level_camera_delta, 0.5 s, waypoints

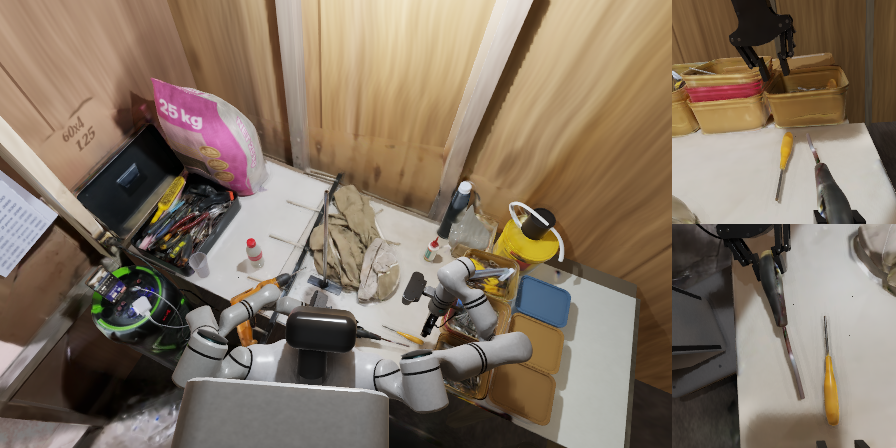R 299 1239 365, -6 99 -16, 44 17 88, 27. L 95 1327 381, 89 41 -20, -28 14 -95, 23. Camera 1373, 2 86 51, 100 -2 0

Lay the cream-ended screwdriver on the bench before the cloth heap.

R500500500500500500501 L501503498500500500477
